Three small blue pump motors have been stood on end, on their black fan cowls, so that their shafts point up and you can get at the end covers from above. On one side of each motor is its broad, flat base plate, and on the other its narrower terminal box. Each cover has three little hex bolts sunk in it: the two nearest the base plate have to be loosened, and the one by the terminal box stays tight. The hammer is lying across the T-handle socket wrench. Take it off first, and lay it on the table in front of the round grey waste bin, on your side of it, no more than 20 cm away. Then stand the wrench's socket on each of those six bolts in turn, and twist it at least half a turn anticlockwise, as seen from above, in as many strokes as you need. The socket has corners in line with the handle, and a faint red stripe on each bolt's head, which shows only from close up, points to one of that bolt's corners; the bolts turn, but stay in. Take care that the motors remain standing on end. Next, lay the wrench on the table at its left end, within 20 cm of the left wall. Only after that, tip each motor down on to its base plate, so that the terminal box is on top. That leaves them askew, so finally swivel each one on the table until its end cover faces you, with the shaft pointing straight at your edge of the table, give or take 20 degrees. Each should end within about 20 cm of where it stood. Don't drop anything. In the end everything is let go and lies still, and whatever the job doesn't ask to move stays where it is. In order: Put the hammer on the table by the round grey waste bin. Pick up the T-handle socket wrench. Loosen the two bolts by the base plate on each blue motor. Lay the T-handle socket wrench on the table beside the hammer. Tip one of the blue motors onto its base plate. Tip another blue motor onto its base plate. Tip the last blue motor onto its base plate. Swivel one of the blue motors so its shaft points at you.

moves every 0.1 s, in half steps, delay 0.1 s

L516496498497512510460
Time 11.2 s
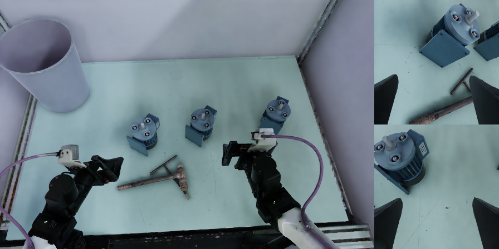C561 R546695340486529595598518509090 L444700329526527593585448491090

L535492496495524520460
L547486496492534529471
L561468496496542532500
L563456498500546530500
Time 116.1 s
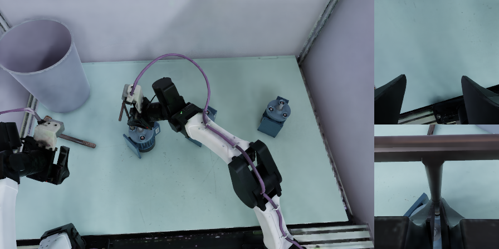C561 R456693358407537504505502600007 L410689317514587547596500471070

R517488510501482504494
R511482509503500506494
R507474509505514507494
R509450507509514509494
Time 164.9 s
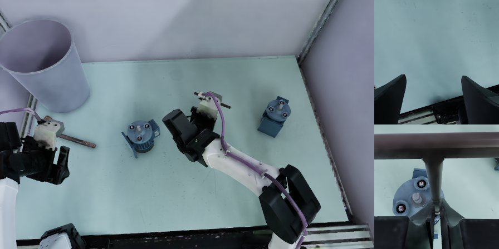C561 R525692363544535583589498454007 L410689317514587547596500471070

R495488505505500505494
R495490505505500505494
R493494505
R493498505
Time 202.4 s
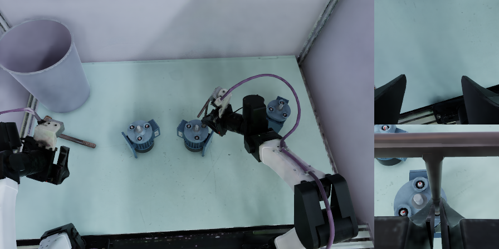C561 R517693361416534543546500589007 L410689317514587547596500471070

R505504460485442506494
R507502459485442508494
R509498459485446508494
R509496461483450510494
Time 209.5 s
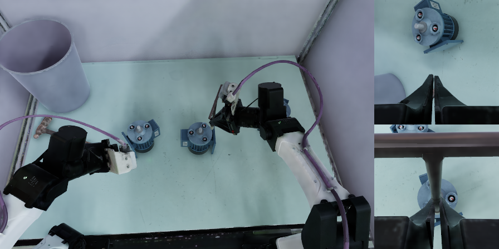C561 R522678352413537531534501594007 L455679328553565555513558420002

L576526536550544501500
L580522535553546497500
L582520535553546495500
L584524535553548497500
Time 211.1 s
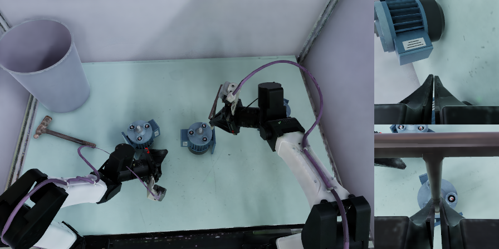C561 R522678352413537531534501594007 L489713339583542536465590476002

L543474512517512490500
L541478511515510492500
L537478511515510492500
L537476511515508492500
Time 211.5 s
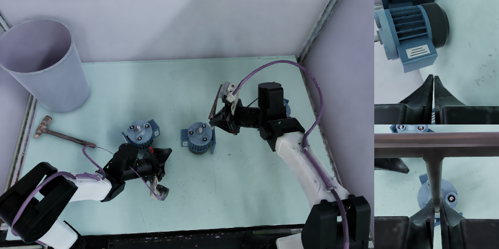C561 R522678352413537531534501594007 L493714340585540534465591480002

L535478513513508492500
L533480510511508493500
L527478508511506493500
L524476505511506493500
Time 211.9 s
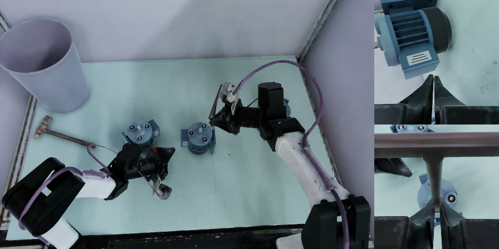C561 R522678352413537531534501594007 L495715341585540534464592482002

L520476503509506493500
L518478504509504493500
L518478504509504493500
L518478504509504493500
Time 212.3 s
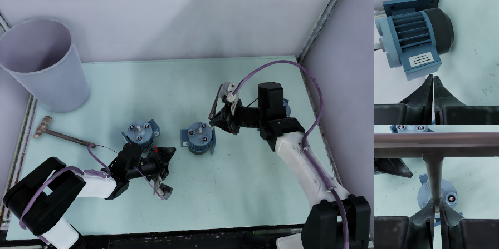C561 R522678352413537531534501594007 L496714341586538534465592484002

L516480504507504495500
L512484504504502497500
L506490501
hold
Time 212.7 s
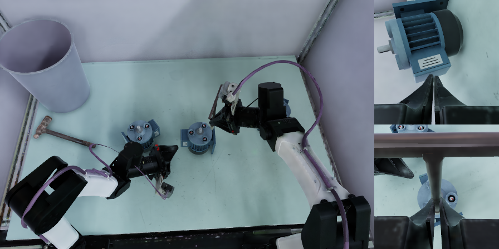C561 R522678352413537531534501594007 L498712342587535534467594487002

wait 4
L508506497
L521510495
L531514496
L532516502
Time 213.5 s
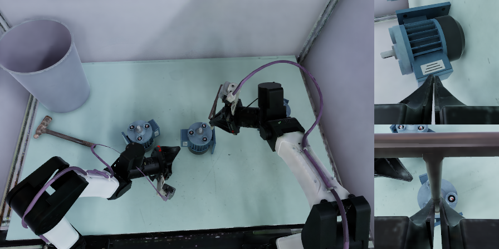C561 R522678352413537531534501594007 L501712339588536531466593489002

L519512511500494500500
L514508518500492500500
L512506520500492498500
L514508520498492498500
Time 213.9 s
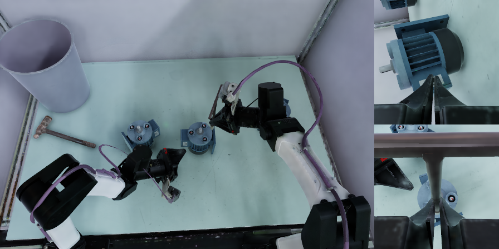C561 R522678352413537531534501594007 L505714340588536530466593489002

L508508515498492500500
L506508515498492500500
L508506517498492500500
L512510520498492500500
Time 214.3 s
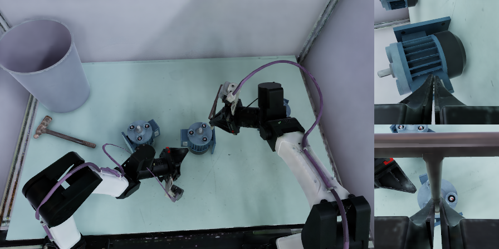C561 R522678352413537531534501594007 L507714340588535531466594489002

L510512519498492500500
L504510515498492500500
L498506512498492500500
L496504512498492500500
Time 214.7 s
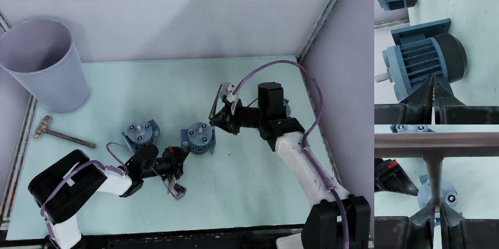C561 R522678352413537531534501594007 L508715341588536531466593489002

L496504512498494500500
L497504510500494500500
L497504510
L497504508
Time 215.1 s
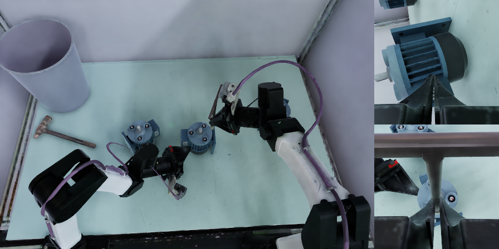C561 R522678352413537531534501594007 L508716342588535532467594488002

L497502504
hold
hold
hold
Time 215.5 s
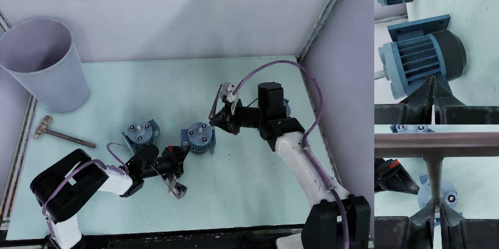C561 R522678352413537531534501594007 L508716343587536533467593488002

hold
R502494512502514500494
R505488527502526500494
R505482539502538500494
R510476546504546499494
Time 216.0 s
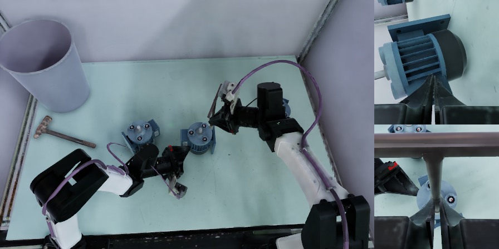C561 R521679354414537535539503592007 L508716343587536533467593488002

R510474548506554499494
R510474546508560499494
R510474544508564501494
R510472546510566501493
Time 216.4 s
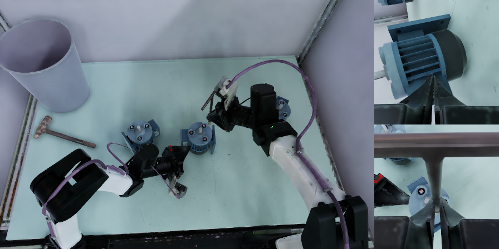C561 R520680358424540551557504582007 L508716343587536533467593488002

R513468552514568502494
R513464554516568504494
R511452552523566509494
R509442552530562514494
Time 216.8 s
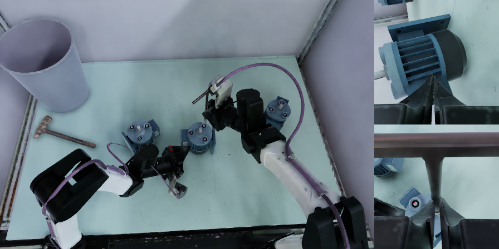C561 R517680362439541568575502566007 L508716343587536533467593488002

R512464534530554514494
R518486516528546516494
R524506503521536511494
R528504500517528508494
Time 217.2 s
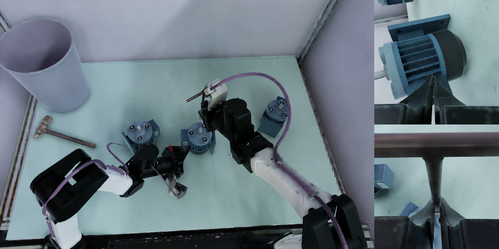C561 R516686362450536579585501553007 L508716343587536533467593488002

R524484505517522508494
R519462511519518509494
R517464512515514506494
R515470510514512504494
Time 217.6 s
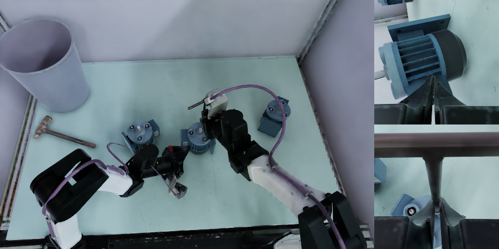C561 R517690362454536581587501549007 L508716343587536533467593488002

R517478510510512503494
R517480508510512503494
R515484508508512501494
R515490508508512501494
R515494510506512501494
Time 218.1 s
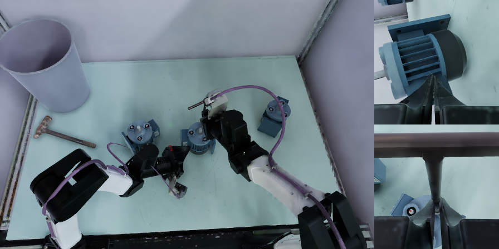C561 R517690361454537581587501549007 L508716343587536533467593488002

R515498510504510499494
R515496510506510499494
R515496510506510499494
R515494510506510499494
R515494510506510499494
R515494510506510501494
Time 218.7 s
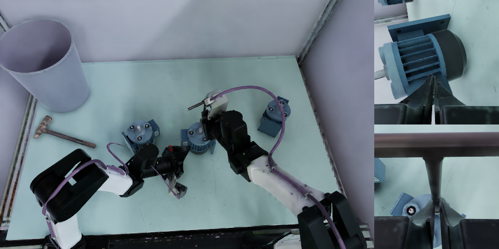C561 R517691361455537581588501548007 L508716343587536533467593488002

R513494510506510501494
R509492509506508501494
R505490507504506501494
R501492504
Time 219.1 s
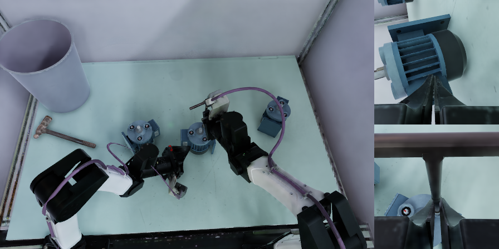C561 R519690362459536584590499545007 L508716343587536533467593488002

R500496502
R498496500
R496496499
R496496499
R496496499
R498496500
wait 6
R500502502
R500506502
R500510502498500500494
R500514502
R500516502496500497494
R500520502
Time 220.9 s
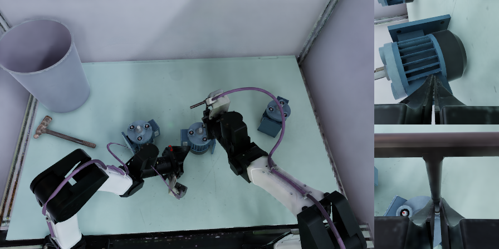C561 R519691363459536584590500544007 L508716343587536533467593488002

R499522504494500497494
R499522504
R500522502
R500528502494500497494
